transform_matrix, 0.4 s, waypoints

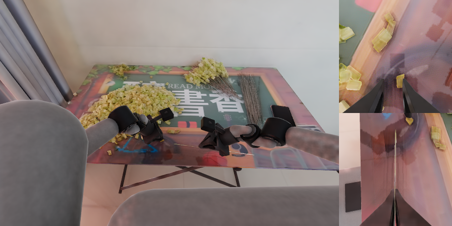R 401 -70 49, 12 70 -71, 99 -17 0, 1. L 466 91 24, 22 -44 -87, -91 -40 -3, 22. Base. Camera 61 60 586, 69 -2 -72, -2 -100 0
right matrix: 0.116 0.986 0.121 0.401 0.699 -0.167 0.695 -0.070 0.705 0.004 -0.709 0.049; gripper: 0.001
left matrix: 0.338 -0.914 0.224 0.466 -0.802 -0.404 -0.440 0.091 0.492 -0.031 -0.870 0.024; gripper: 0.022
base: 0.000 0.000 0.000

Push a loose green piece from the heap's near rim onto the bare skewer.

right matrix: 0.115 0.986 0.120 0.401 0.699 -0.166 0.696 -0.070 0.706 0.004 -0.708 0.048; gripper: 0.000
left matrix: 0.339 -0.914 0.224 0.466 -0.802 -0.405 -0.439 0.092 0.492 -0.031 -0.870 0.016; gripper: 0.019
